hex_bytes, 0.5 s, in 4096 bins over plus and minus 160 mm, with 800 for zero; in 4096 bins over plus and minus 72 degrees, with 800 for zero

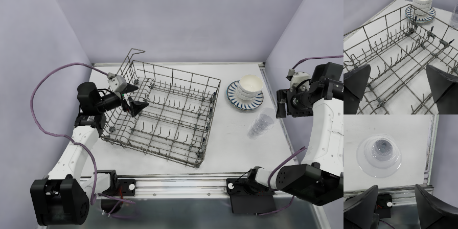R 450 597 347, 10 90 43, 99 -11 1, 60. L -128 579 424, 84 8 53, 53 1 -85, 88. Camera 856, 0 87 50, 100 0 0

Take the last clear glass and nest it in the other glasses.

done
